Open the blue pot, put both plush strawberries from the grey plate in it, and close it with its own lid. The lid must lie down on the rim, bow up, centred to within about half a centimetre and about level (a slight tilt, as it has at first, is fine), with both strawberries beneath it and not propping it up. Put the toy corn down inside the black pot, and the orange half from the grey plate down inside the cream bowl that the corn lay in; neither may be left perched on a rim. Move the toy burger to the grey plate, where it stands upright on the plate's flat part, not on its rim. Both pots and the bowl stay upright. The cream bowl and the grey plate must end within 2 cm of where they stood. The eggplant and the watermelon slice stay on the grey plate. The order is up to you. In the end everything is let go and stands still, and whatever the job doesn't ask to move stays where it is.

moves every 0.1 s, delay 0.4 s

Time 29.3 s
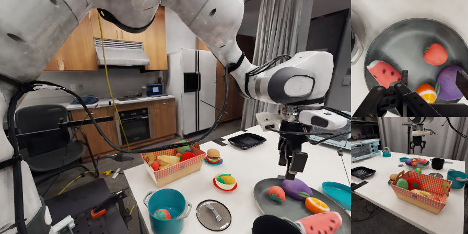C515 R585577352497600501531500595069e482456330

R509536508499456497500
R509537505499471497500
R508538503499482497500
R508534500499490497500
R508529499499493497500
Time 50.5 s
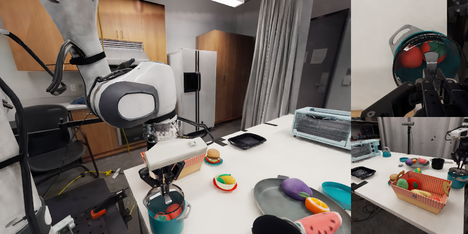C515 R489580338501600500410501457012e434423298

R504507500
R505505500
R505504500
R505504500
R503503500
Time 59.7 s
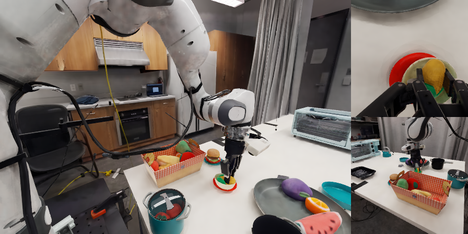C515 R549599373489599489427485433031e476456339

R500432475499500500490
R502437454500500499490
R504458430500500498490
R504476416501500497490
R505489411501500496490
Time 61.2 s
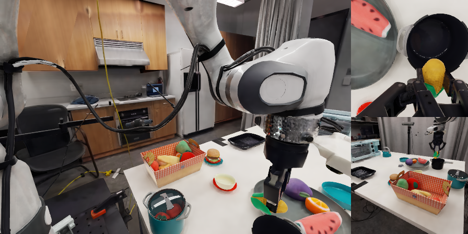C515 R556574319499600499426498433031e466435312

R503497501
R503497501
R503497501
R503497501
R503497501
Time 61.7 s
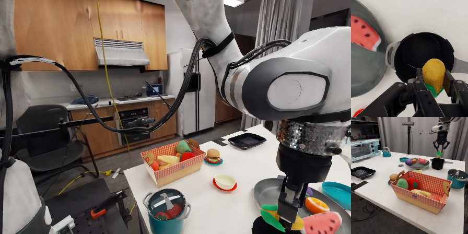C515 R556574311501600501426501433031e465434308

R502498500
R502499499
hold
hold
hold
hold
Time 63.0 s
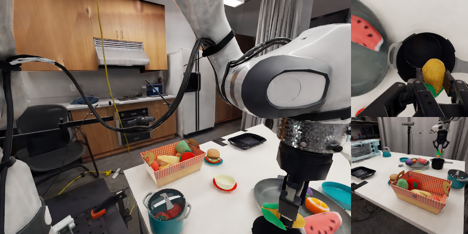C515 R557574311501600501426502433031e466434309

R506541500
R507530500
R507518501
R506511502
R505506502
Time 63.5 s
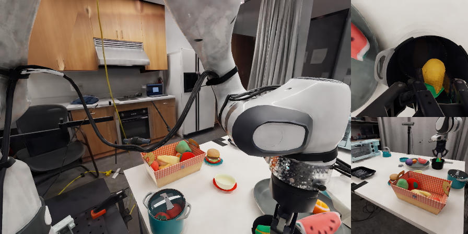C515 R555592311500600500426500433031e475442313

R504505502
R502504501
R501504500
R500503500
hold
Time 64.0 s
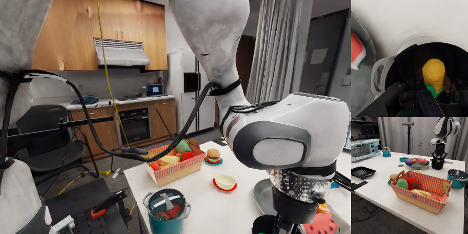C515 R556597311500600500426500433031e480445314

hold
hold
hold
hold
R500499500499500500514
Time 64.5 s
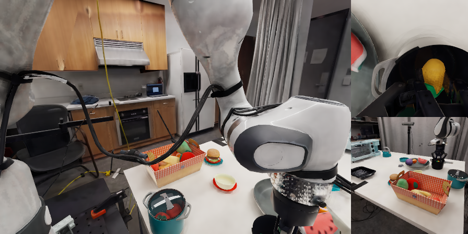C515 R557598311500600500426501433031e481446313

R500499500499500500514
R500499500499500500514
R499499500499500500508
R499485500
R500470500
R509451505500501500500
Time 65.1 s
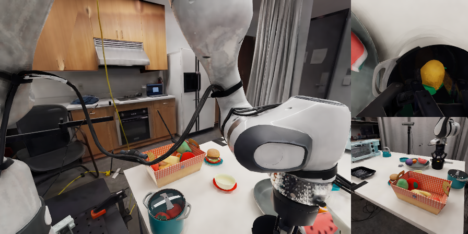C515 R557598311501600501426501433040e480446313

R515436511500503501500
R532443524501516501500
R545456533501529500500
R557477540500536500500
R565494543500539501500
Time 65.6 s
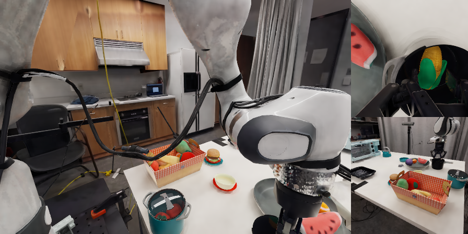C515 R560592312502600500427502432044e478444313

R572507544500536501500
R577514544499532502500
R575517540499522502500
R572517537499513502500
R560515530499507502500
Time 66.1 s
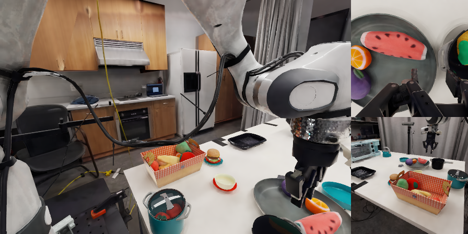C515 R578576327506600502408506461044e478445316

R550513524499505502500
R534510514499504502500
R522506506500503502500
R512503501
R506501498500503502500
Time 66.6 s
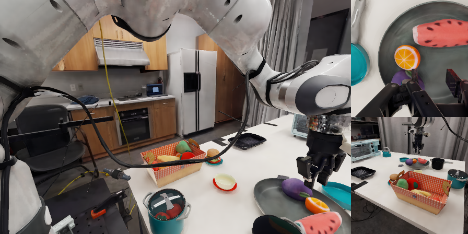C515 R601579341506600501402506481044e490463324

R503499498500503502500
R501499499500503502500
hold
hold
hold
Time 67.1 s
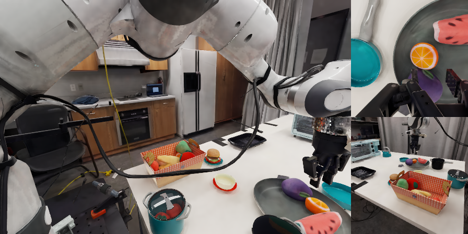C515 R608581344506600500402506482044e495472325

hold
hold
hold
hold
hold
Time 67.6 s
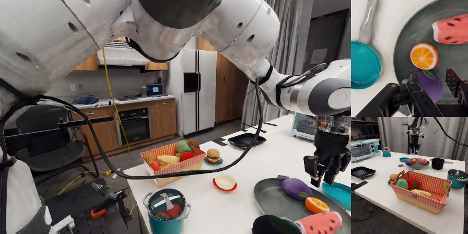C515 R609581344504600500401504484044e495473325

R500513499500500500530
R501526499501500500530
R503541498501500499528
R506552499501500498519
R508548500501500498510
R509541501
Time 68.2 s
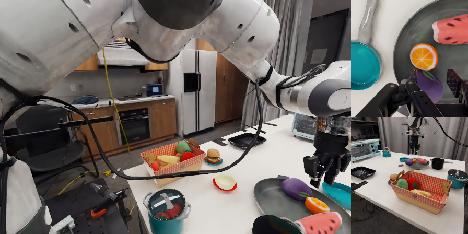C515 R608582344504600500401504485051e496474325

R510528503501500497500
R510519504501500497500
R509510504501500497500
R508504504501500497500
R507502503502500497500
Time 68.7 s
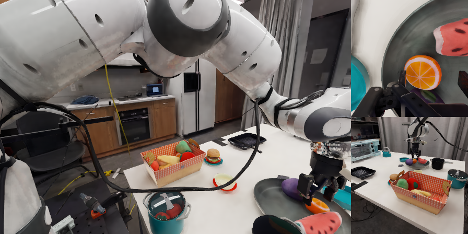C515 R607599342502600500401502485074e499482325

R506501503502500497500
R505501502
R505501502
R503501501
hold
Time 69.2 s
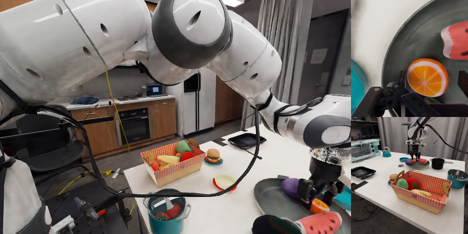C515 R608602343503600500401503486074e500486325

hold
hold
hold
hold
hold
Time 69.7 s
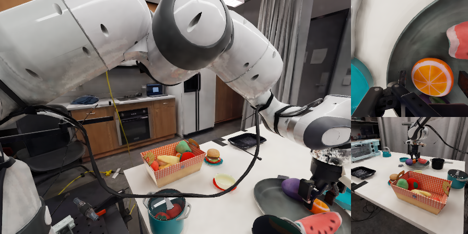C515 R610602343505600501401505486074e500486324

hold
hold
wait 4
R499498500500500500460
R499498500500500500460
R499498500500500500460
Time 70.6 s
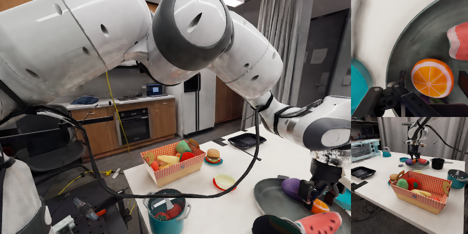C515 R610603343505600501401505485074e500487324

R499498500500500500460
R499498501500500501460
R499498501500500501460
R499486501500500501460
R499473501500500501460
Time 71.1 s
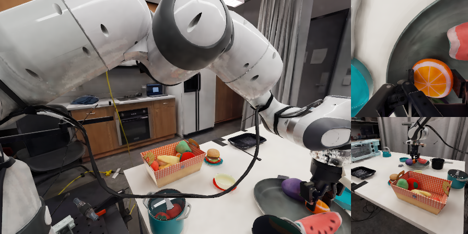C515 R610603343505600501401505485050e500486324

R498452500
R496436499
R484428503
R473427505497499503490
R450449514496499503490
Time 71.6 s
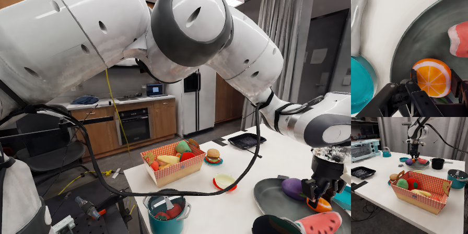C515 R611599344506600502401506486046e499484324

R431471522495500504490
R418490526495501504490
R415499527495502503490
R417502525495502502490
R419500523495503502490
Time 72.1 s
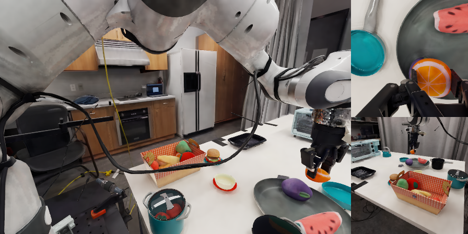C515 R606575349505600505402506484046e492467324

R422501522496503501490
R425501523497503500490
R432503521497503499490
R439505520497503498490
R453505515498502497490
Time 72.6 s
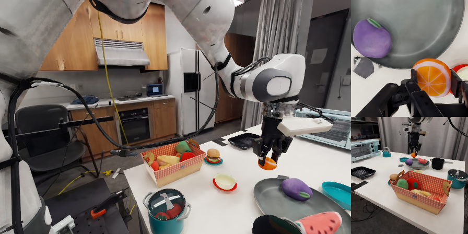C515 R575575364499600502402500482046e478451329

R465504511498502497490
R482501504498503498490
R495498499498503498490
R505496497499503498490
R509496497499503497490
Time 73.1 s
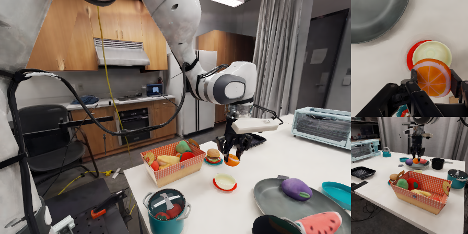C515 R550578375498600501402498482046e467443331

R509497497499503497490
R509497497498503498490
R508498497498502498490
R507498498
R505499500
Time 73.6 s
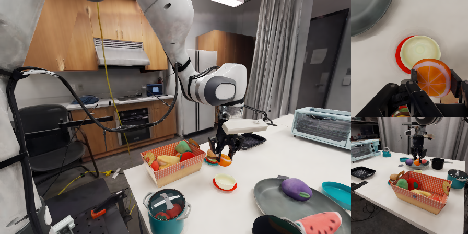C515 R545579376498600501402498483046e464441331

R504499501
R503500501
R502500501
hold
hold
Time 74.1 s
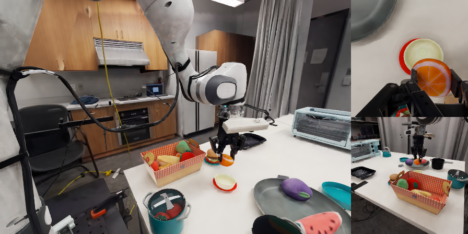C515 R546578375500600499401500485046e464441331

hold
R500502501
hold
hold
R500502501
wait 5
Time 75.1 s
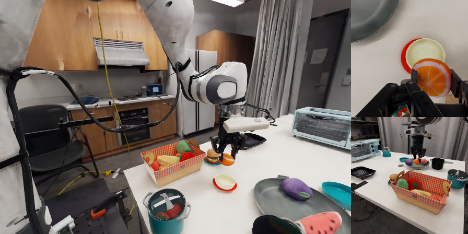C515 R547578375501600499401501485046e464441331

hold
hold
R499512499
R498525499
R498540500
R499550502
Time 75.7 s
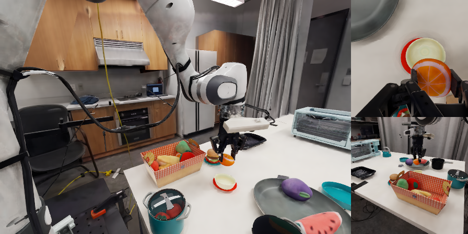C515 R547578376500600499401500485046e465442332

R501547505
R502540506503500499490
R504529507504500499490
R505520507504500500490
R505511506504500500490
R504505506505500499490
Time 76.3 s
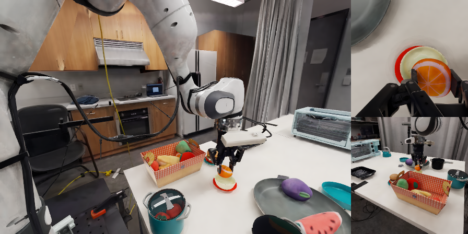C515 R545592374499600496401499485046e469447336

R503502506505499499490
R502501506504499499490
R501501505504499499490
R501501505504499499490
R501502503504499500490
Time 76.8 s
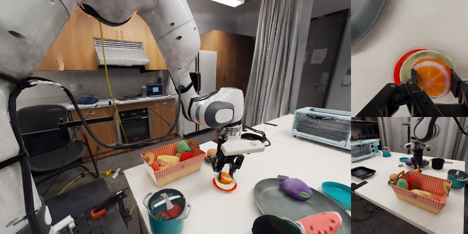C515 R546598374499600496401499486046e472451338

hold
hold
hold
R497500500
R497499501
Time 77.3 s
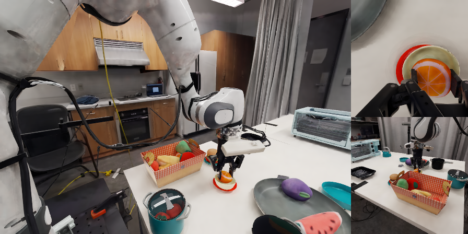C515 R547598376500600499401500485046e473451338

R498499500
hold
hold
hold
hold
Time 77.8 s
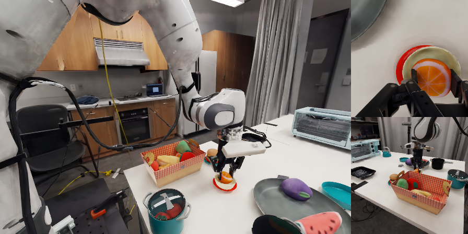C515 R547599376500600500401500484046e473452337

R499498499499501500516
R499498499499501500516
R499498499499501500516
R499498499499501500511
R500484499
R500471499
R499451507
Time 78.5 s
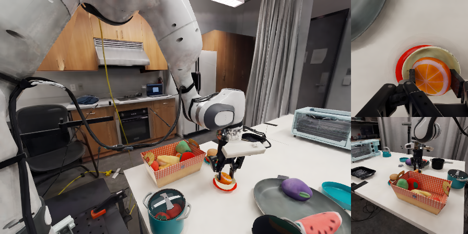C515 R546599376499600500401500484055e473451337

R496437514
R495437533499510501500
R495443550498520501500
R497460565497526501500
R500475574497528500500
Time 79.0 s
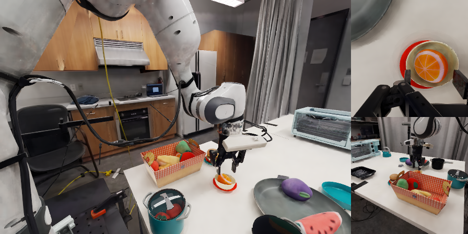C515 R547591377500600501401501485062e470448336

R504488572496526500500
R508496567496525500500
R512502554495520500500
R514504543496517500500
R515506526496511500500
